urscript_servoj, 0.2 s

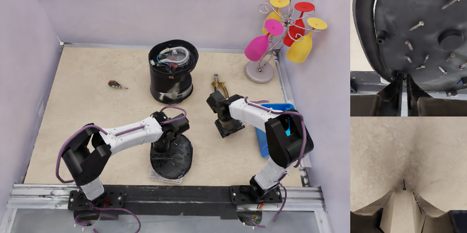R joints 26 99 58 -52 23 97, 262 -212 18, 13 -37 -92, -94 -34 1, 25. L joints -56 98 67 -62 1 -55, 120 65 61, -3 3 -100, -5 -100 -3, 4. Camera -146 61 956, 46 -6 -88, -4 -100 5
servoj([0.4552, 1.7274, 1.0067, -0.9113, 0.4042, 1.6932]) # right
rq_move(183) # right
servoj([-0.9824, 1.7108, 1.1637, -1.0760, 0.0142, -0.9554]) # left
rq_move(244) # left

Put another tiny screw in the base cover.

servoj([0.4433, 1.7258, 0.9866, -0.8894, 0.4241, 1.6822]) # right
rq_move(182) # right
servoj([-0.9866, 1.6970, 1.1641, -1.0583, 0.0165, -0.9934]) # left
rq_move(255) # left
